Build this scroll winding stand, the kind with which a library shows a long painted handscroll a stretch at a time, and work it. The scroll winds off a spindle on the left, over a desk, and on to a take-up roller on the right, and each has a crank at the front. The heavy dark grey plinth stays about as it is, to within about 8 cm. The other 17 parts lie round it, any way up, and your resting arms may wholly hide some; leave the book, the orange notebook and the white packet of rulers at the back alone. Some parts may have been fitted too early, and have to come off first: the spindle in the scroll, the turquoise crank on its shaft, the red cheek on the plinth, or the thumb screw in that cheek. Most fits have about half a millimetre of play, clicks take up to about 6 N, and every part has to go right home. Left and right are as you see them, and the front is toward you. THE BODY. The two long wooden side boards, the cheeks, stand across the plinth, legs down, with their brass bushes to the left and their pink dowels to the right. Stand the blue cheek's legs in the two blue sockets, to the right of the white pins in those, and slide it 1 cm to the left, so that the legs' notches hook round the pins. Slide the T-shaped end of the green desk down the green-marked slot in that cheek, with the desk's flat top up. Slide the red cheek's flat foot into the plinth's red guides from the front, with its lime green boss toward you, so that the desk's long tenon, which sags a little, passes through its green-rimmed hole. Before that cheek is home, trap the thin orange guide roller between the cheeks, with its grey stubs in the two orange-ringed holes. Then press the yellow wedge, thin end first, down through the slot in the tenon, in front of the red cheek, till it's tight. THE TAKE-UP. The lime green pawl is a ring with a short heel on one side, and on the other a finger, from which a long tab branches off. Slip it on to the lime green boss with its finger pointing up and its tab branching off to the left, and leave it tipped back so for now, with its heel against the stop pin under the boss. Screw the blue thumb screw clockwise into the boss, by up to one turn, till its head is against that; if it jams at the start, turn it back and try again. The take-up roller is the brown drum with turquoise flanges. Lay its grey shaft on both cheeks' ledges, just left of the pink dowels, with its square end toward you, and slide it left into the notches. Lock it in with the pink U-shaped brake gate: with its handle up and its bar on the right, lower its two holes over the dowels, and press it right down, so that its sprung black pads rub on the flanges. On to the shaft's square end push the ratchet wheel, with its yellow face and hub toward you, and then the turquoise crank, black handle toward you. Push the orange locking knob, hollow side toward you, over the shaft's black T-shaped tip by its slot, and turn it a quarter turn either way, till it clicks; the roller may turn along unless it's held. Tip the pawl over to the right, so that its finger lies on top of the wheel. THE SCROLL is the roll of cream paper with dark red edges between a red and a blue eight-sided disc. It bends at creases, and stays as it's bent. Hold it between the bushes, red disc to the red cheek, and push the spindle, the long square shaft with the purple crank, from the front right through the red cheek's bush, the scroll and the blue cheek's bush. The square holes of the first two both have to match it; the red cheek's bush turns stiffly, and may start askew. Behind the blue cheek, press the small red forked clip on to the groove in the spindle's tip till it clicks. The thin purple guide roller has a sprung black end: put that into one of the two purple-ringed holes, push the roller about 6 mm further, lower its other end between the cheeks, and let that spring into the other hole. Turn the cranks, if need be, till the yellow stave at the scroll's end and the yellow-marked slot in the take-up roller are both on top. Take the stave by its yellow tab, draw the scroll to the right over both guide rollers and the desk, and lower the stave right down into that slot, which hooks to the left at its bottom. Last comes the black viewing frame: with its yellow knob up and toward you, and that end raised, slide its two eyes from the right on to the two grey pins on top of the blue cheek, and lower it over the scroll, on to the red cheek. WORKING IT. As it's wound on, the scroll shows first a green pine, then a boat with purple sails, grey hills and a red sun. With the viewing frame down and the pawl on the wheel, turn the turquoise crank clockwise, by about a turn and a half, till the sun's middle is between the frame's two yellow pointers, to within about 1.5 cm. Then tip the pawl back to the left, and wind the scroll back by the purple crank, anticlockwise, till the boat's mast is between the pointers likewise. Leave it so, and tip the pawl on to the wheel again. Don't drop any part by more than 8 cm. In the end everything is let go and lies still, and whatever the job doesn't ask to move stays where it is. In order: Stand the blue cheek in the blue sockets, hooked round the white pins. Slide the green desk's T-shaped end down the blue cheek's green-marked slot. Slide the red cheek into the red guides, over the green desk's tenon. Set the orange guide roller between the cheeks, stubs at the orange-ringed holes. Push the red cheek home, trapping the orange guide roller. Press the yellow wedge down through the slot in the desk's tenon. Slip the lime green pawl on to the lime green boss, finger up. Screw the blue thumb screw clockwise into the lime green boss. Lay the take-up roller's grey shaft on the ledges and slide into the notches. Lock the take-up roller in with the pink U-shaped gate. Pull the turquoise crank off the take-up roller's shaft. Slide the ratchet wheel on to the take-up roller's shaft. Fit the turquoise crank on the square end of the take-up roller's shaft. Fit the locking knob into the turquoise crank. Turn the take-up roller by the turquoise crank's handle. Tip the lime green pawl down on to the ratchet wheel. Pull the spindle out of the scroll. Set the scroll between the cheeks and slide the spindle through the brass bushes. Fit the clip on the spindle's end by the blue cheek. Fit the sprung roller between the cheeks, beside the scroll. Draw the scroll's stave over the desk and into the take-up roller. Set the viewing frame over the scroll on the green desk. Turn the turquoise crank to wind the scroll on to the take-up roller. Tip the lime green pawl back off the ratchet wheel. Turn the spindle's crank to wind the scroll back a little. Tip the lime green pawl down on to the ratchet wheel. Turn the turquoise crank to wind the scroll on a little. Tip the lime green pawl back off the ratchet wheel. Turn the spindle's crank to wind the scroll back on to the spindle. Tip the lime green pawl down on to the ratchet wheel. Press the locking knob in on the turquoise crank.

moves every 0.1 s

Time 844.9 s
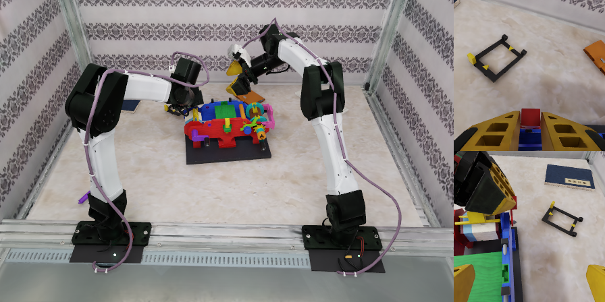C544 R497660500414552502500497600088 L466672494504562578597481511013

L499512495495501501490
L499513495495501501490
L499513494495501501490
L499513494495501501490
L499514495495500501490
L499514494495500501490
L499513494495500501490
L499513495495501501490
L499514494495501501490
L499513495495501501490
L499513495495501501490
L499513495495501502490
L499513494495501502490
L499513495495500501490
L498510494495500501490
L497507494496500501490
L498507494496500501490
L498507494496500501490
L498508494496500501490
L499510495496501501490
L499510495496500501490
L499511495496500501490
L499511495496500501490
L499512495496500501490
L499511495496500501490
L499512495496500501490
L499512495496500501490
L499512495496500501490
L499511495496500501490
L500511495496500501490
L499511495496500501490
L499511495496500501490
L496511495496500502490
L493511494495499503490
L493511494495499503490
L493512493495499503490
L492512493495499504490
L494512494495499503490
L497512494495500502490
L498511495496500502490
L499511495496500502490
L499512495496500501490
L500512496496500501490
L500512495496500501490
L500511495496500501490
L500511495496500501490
L500511495496500501490
L500511495496500501490
L500511495496500501490
L500511495496500501490
L500511495496500501490
L497511494496500502490
L495510492496500502490
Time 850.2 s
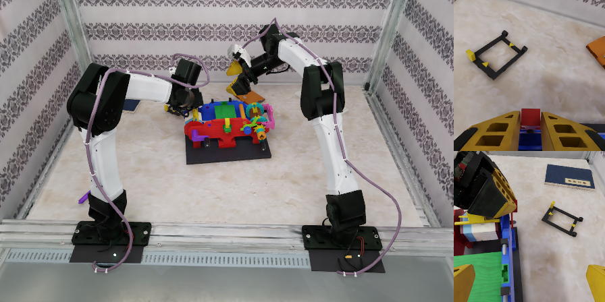C544 R497660500414552502500497600088 L466675494504563577598481511013

L493506492497500502490
L492505492497499502490
L492506491497499502490
L493506491497499503490
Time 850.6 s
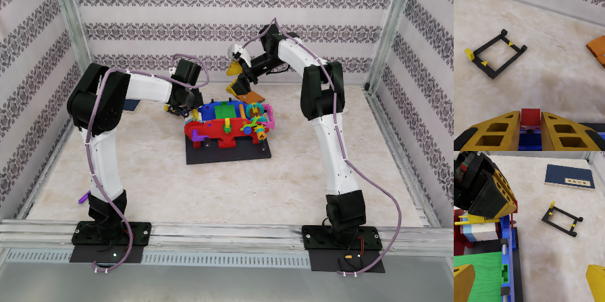C544 R497660500414552502500497600088 L466675494504564577597481511013

L493507491497499502490
L494507492498500502490
L496506493
L496507493
L497507493
L497507493
L497507493
L497507493
L497507493
L497507494
L497507494
L497507493
L497507493
L497506494498500501514
L498504495499500501514
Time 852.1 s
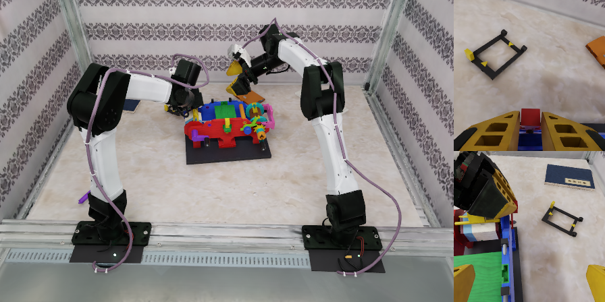C544 R497660500414552502500497600088 L467675494505563577597480510019

L498503497499500501512
L498501498
L498492498
L498483497
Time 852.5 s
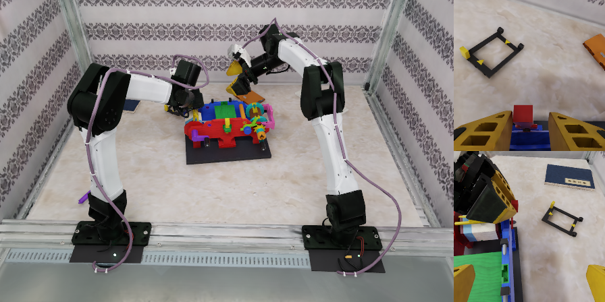C544 R497660500414552502500497600088 L467675494506564577597479509025

L498475496
L497470494
L495469491
L493467488
